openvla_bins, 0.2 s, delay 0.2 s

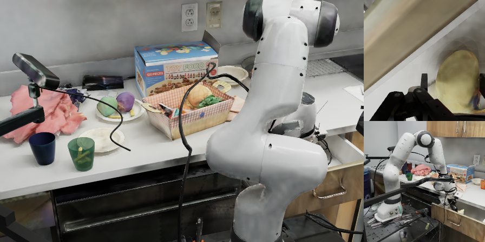R 377 189 1591, 9 76 65, -93 -17 33, 63. Camera 1016, 0 -87 -49

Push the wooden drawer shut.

123 113 106 116 111 122 183
